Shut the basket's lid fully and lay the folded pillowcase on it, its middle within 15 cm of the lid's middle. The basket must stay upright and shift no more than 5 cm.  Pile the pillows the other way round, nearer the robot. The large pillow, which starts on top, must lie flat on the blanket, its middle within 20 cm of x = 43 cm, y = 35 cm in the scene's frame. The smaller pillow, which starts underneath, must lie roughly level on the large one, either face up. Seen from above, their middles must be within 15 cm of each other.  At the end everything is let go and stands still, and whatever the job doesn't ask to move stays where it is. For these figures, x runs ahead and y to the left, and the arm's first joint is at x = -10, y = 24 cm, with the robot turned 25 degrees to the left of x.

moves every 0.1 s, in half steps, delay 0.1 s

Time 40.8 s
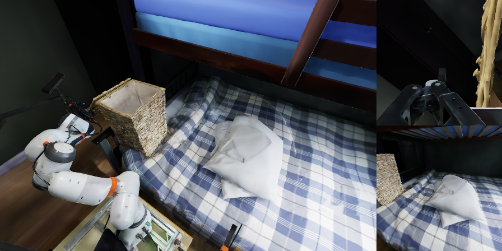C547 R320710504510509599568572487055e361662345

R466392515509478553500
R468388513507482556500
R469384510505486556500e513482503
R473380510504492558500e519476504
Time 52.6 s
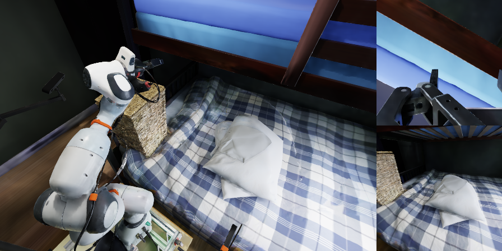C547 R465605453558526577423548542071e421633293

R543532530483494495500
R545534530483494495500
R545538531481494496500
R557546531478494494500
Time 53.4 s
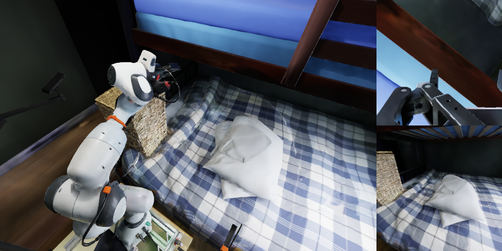C547 R485617455560537571426559532071e427630298

R541540528483492497500
R541542528483492497500
R543546528483492495500
R553554528479492496500
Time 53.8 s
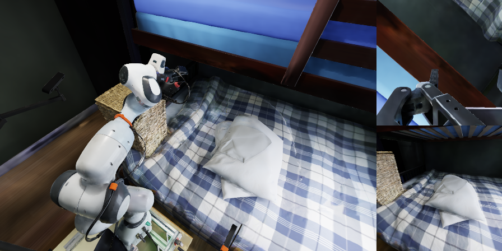C547 R494624455560543567427564525071e429629301

R538542527485492497500
R540546526483492497500
R542550526483492497500e514490536
R550558524479492496500e516490540
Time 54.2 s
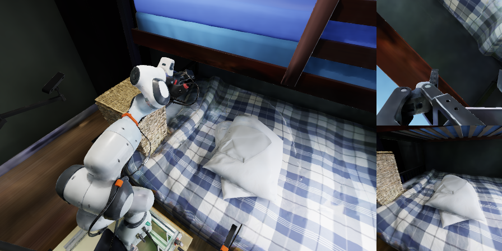C547 R503631455560548564428567518071e432628304

R536544525485492497500
R539548522485492497500
R543552520483492497500
R550562516479492496500
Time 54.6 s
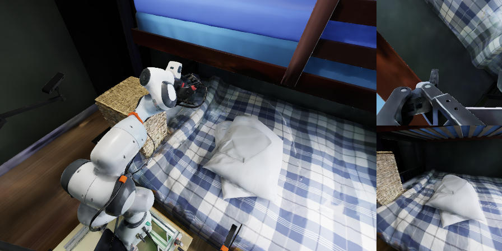C547 R511639455560553560428569510071e433628307

R537550519485492497500
R535552519485492497500
R537558519483490497500
R544566515479490498500
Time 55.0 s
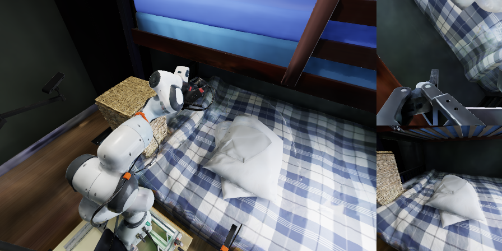C547 R520647454560558556429571502071e435627310

R532554518485492499500
R534556517485492499500
R534558517484490499500
R542568514480490500500
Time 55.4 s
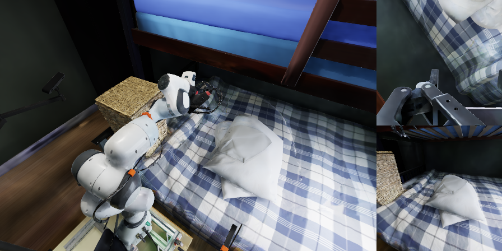C547 R527656452559563551430571494071e437626313

R532552516485492499500
R531554514485492499500
R533558512483490497500
R540570508481488498500
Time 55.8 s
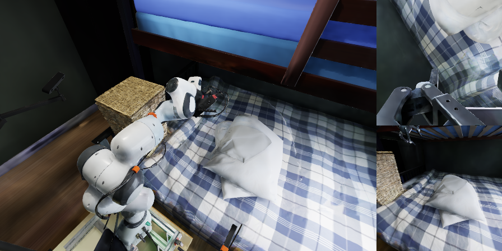C547 R534665450557567547430570486071e439626317

R529554512485490499500
R528558508485490499500
R528562506484490499500
R533572501482490500500
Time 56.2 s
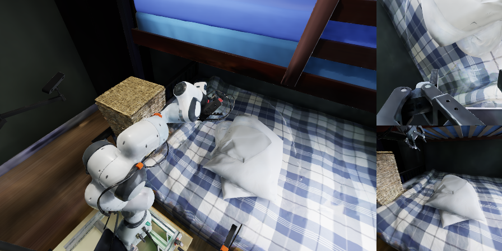C547 R541674447556571543431568477071e441626320

R526558505486492501500
R526562505486490501500
R527566503484490499500
R534576497482488500500
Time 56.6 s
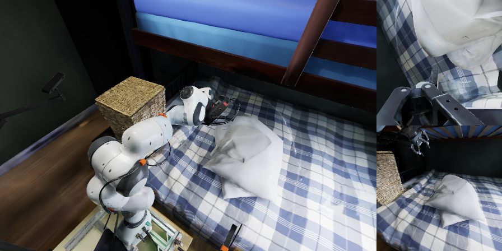C547 R546684444554575538431565469071e443626324

R525560503485490499500
R525564501484490499500
R524568499484490501500
R529576492482488502500
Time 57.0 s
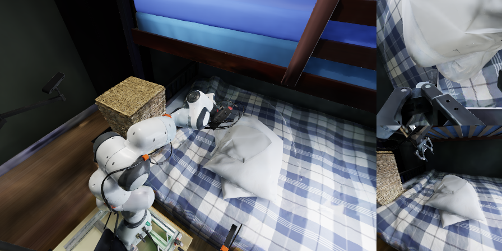C547 R552693440552579533432561460071e444626329

R522560499485490499500
R524562495485490499500
R521568492484490499500
R525578485482488502500
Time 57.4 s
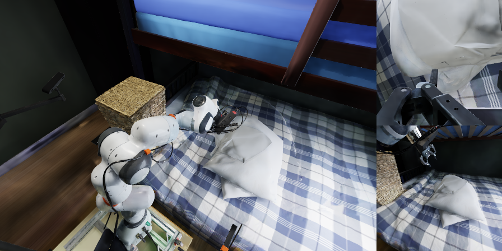C547 R557703436550582528433557453071e445626335

R519562492486490501500
R518566488484490501500
R517568484484490499500
R519578476482488502500
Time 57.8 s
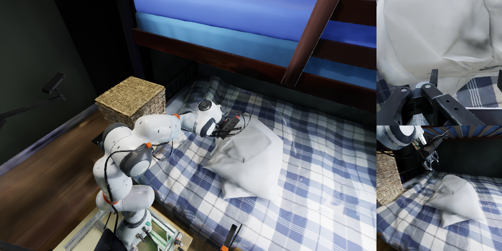C547 R561712431547585523434551445071e445627342

R517562482485490499500
R520568478484490499500
R523572473482490500500
R524578468482490502500
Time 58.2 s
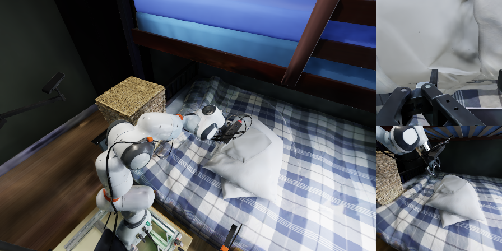C547 R564721426544588518436545438071e445629349

R520566478486492501500
R517560482486492501500
R514552489488492500500
R511546494490492500500
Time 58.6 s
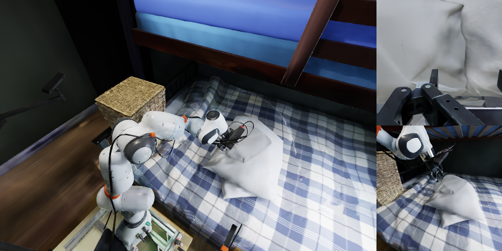C547 R568730420542590512438539432071e446631355

R512538498492494500500
R510532500494494499500
R509526504494496499500
R509522506
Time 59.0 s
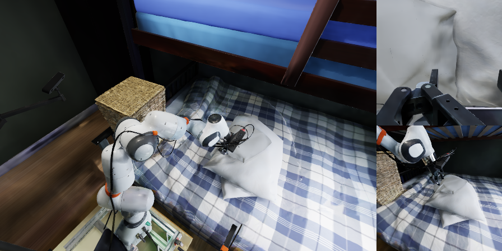C547 R569736417541591509439535428071e448632358

R508520509496496499500e513510514
R508520509e515510511
R507520507496496501500
R507514507
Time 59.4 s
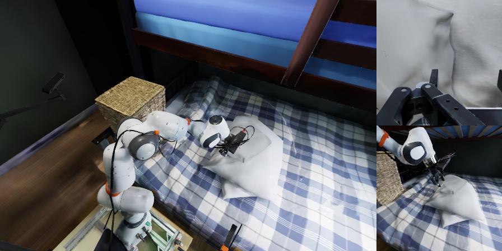C547 R570738416541591508440533427071e449633359

R504508511
R501506516
R499504516
R497506517
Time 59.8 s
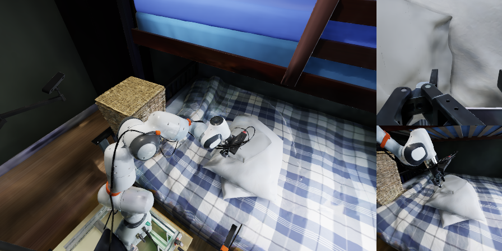C547 R571739415540591507440532426071e450634360

R499506515
R499504513
R500504508
hold
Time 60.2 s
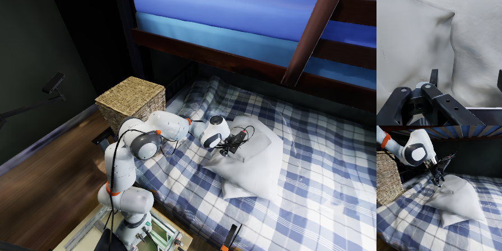C547 R571740416540591507441532426071e450634360

hold
hold
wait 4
R506526509
R514554520
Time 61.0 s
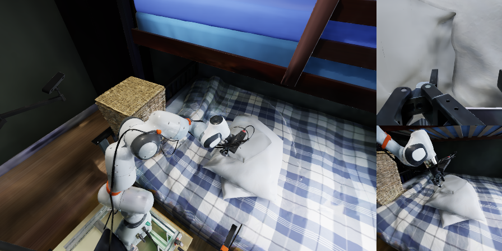C547 R571740417541591507441532426071e451635362

R519560521
R530576526
R537584529
R534572528499496494500
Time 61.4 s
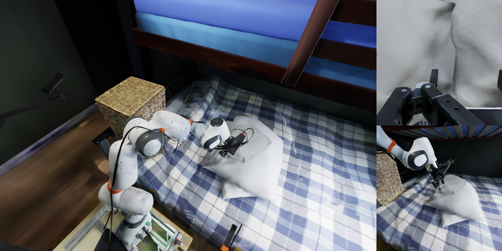C547 R571749420539592507439531427071e453638366

R538570525499496494500
R535562523499496494500
R533552520499496496500
R532544516499496496500
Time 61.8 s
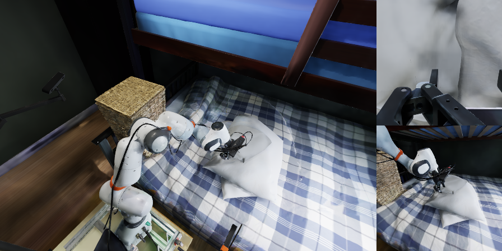C547 R574760423539592507439531427071e458645373

R531536512499496496500
R529528510501494496500
R524520507501494496500
R520516506501494496500
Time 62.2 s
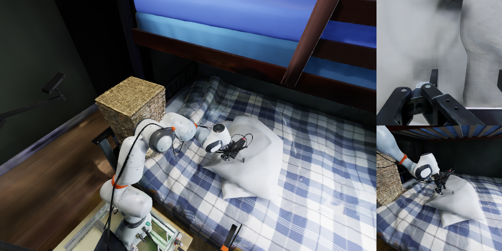C547 R577766424539592506439531427071e461649376

R520514506501496496500
R518514507501496496500
R518516507499496496500
R520518506499494496500
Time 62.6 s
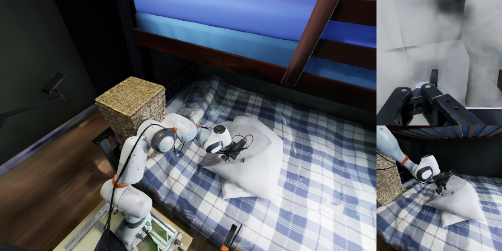C547 R578768425539592507439531428071e463650377

R517516505499494496500
R515514501499494496500
R512512500499496496500
R512512500499496496500
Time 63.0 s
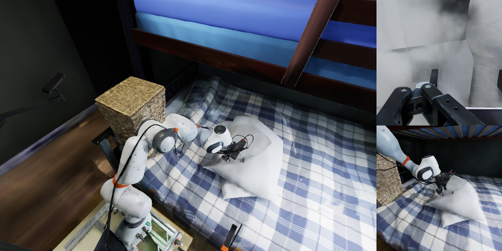C547 R579768425539592507439531427071e464651378

R512512500499496496500
R512512500499496494500
R512510500499496496500
R512510498
